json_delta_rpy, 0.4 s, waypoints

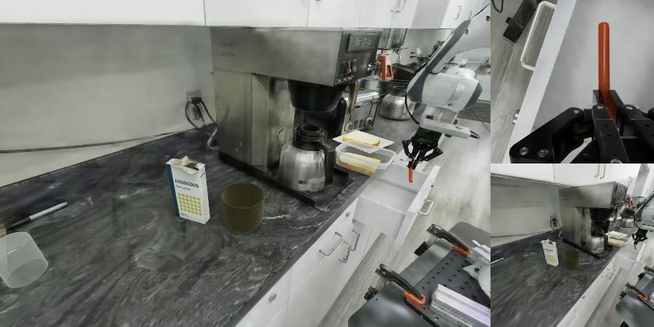R 385 -314 -10, 1 27 -96, 82 54 16, 11. Camera 53 634 438, 75 -46 -48, -53 -85 -1

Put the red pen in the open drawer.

{"arm": {"position": {"x": 19.1, "y": 4.8, "z": -74.2}, "rotation": {"roll": -0.9, "pitch": -12.1, "yaw": 24.5}, "grip": 0.00}}
